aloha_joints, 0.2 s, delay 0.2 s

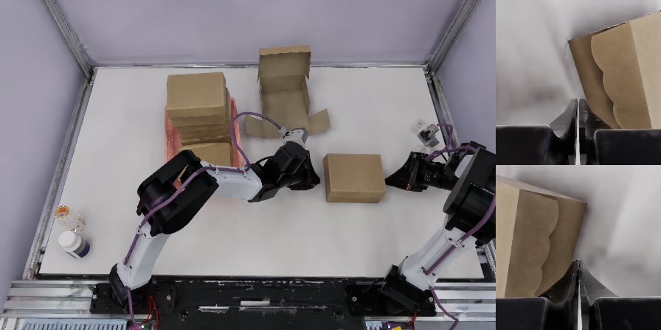R joints -33 105 53 -26 -56 -30, 316 -353 29, 54 64 -55, 27 -75 -61, 1. L joints -53 124 73 16 -2 -46, 318 -151 29, 52 -64 -57, -30 -76 58, 1. Camera -175 11 956, 50 2 -87, 1 -100 -2
[-0.926, 2.162, 1.275, 0.284, -0.036, -0.797, 0.02, -0.583, 1.841, 0.918, -0.460, -0.976, -0.529, 0.02]

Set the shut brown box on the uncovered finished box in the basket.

[-0.956, 2.197, 1.359, 0.246, -0.054, -0.808, 0.02, -0.530, 1.773, 0.828, -0.369, -0.964, -0.440, 0.03]
